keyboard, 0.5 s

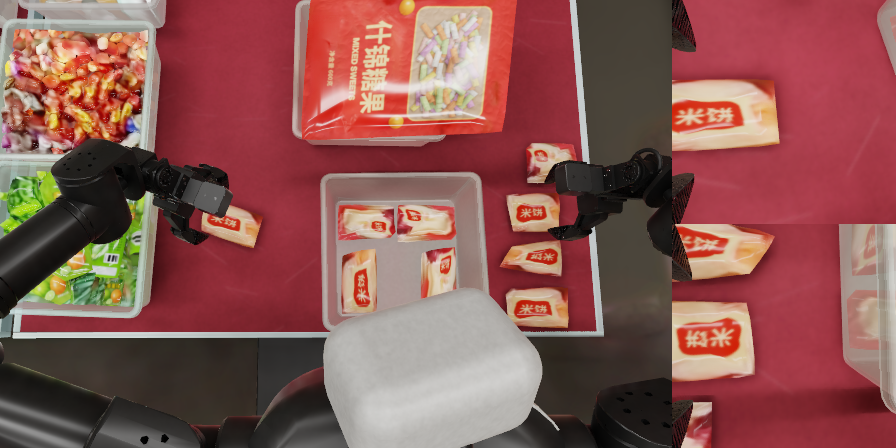R 417 1050 218, -31 95 0, 0 0 100, 89. L -234 1053 203, 29 95 -11, -37 0 -93, 90. Camera 1124, 0 99 17, 100 0 0

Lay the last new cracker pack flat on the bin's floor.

L> d14 f50 s3 q3 x5
